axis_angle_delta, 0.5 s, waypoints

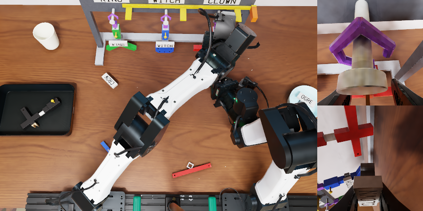R 407 -136 79, 88 39 -27, -30 2 -95, 22. L 513 -139 167, 84 -7 -54, -8 -100 1, 44. Camera 10 43 892, 34 1 -94, 1 -100 0

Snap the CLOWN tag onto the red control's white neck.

right position: 3.9 0.2 1.2; rotation: 0.00 -0.66 -0.75 4.4; gripper: 0.5
left position: 0.8 0.1 0.3; rotation: -0.13 -0.15 -0.98 0.8; gripper: 4.4
